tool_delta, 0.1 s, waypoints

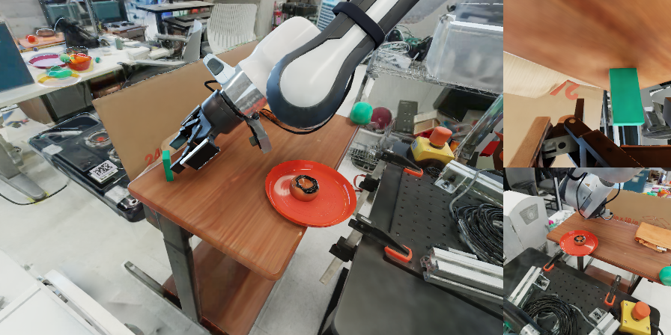R -135 319 394, -70 69 -19, 25 -1 -97, 76. Camera 366, 5 65 76, 100 -7 0

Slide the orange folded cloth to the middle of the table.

R503496432500502500512
